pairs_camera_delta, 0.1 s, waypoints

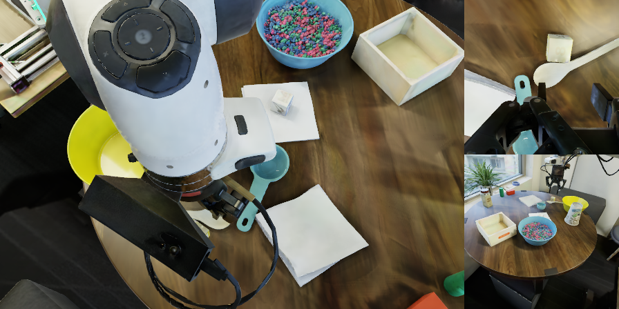R -42 64 563, 3 40 92, -84 -48 24, 52. Camera 615, 0 -45 -89

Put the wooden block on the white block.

position x=-10 y=+33 z=+5 rotation rx=-6.2 ry=-2.5 rz=+4.2 grip=+1
